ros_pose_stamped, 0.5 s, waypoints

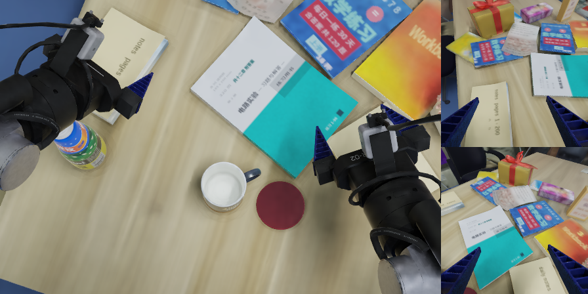R 457 -146 199, 74 47 -47, 58 -81 10, 103. L 445 225 206, 78 -28 -57, -34 -94 -1, 103. Camera 179 -21 1010, 21 7 -98, 30 -95 0
right_pose: {position: {x: 0.4565, y: -0.1458, z: 0.1994}, orientation: {x: -0.807, y: -0.288, z: -0.502, w: 0.115}}
right_gripper: {position: 0.1034}
left_pose: {position: {x: 0.4452, y: 0.2253, z: 0.2063}, orientation: {x: 0.871, y: -0.158, z: 0.459, w: 0.075}}
left_gripper: {position: 0.1034}

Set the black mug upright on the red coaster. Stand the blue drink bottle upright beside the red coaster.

right_pose: {position: {x: 0.3612, y: -0.0537, z: 0.1584}, orientation: {x: -0.755, y: -0.529, z: -0.339, w: 0.189}}
left_pose: {position: {x: 0.3402, y: 0.2738, z: 0.2103}, orientation: {x: 0.861, y: -0.237, z: 0.435, w: 0.115}}
